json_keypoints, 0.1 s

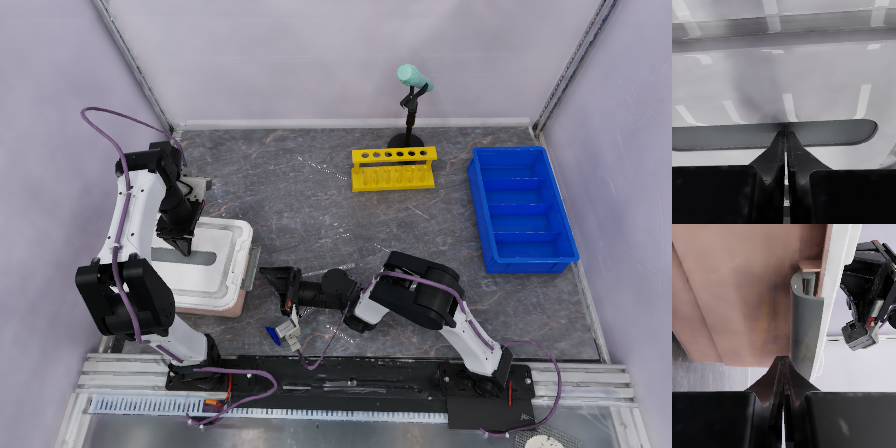R 204 193 109, 8 100 3, 0 -3 100, 0. L 239 355 169, -2 1 -100, -14 -99 -1, 0. Camera -154 -13 967, 50 4 -87, 3 -100 -4
{"right": {"points": [194.3, 73.3, 105.3, 203.9, 193.2, 99.5, 203.9, 192.5, 119.5]}, "left": {"points": [240.8, 354.2, 288.5, 237.4, 345.3, 168.5, 240.1, 365.1, 168.6]}}

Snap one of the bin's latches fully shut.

{"right": {"points": [192.5, 90.6, 95.2, 203.7, 210.4, 89.9, 203.5, 209.7, 109.8]}, "left": {"points": [235.4, 346.2, 282.4, 234.7, 336.3, 162.4, 236.4, 356.2, 162.4]}}
